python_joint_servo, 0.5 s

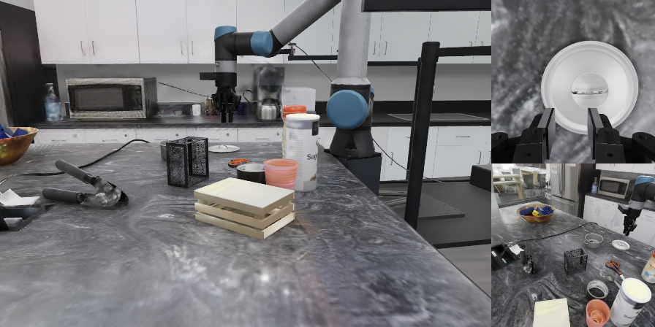R joints -228 -91 126 -125 -90 -67, 379 -221 121, 0 0 -100, 33 -94 0, 26. Camera 860 991 276, -40 -88 -24, -91 42 0
arm.servo_j([-3.981, -1.580, 2.194, -2.187, -1.569, -1.175])
arm.gripper.move(0.026)

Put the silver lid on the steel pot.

arm.servo_j([-3.982, -1.559, 2.204, -2.216, -1.575, -0.976])
